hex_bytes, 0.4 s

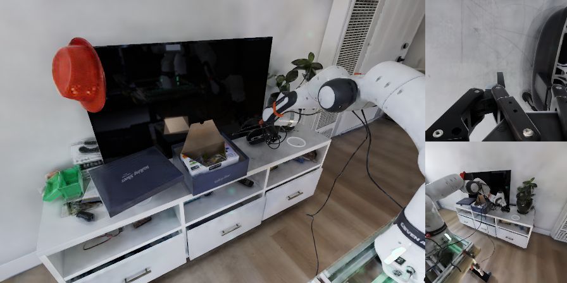R 346 692 1103, -12 96 24, -48 -27 84, 41. Camera 743, 0 54 84, 100 -1 0

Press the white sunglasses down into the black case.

8057D27797F980580088C
